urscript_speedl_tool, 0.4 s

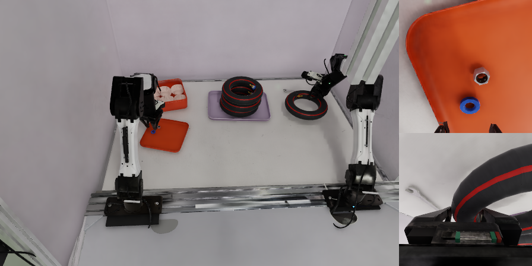R 548 866 1124, -40 88 26, -55 -1 -83, 44. L -214 898 937, -1 100 -2, 91 0 -42, 32. Camera 939, 0 71 71, 100 0 0

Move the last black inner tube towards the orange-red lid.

speedl(in_tool([-0.003, 0.000, -0.003, -0.01, 0.00, 0.00]), a=5) # right
rq_move(158) # right
speedl(in_tool([0.000, 0.000, 0.000, 0.00, 0.00, 0.00]), a=5) # left
rq_move(163) # left
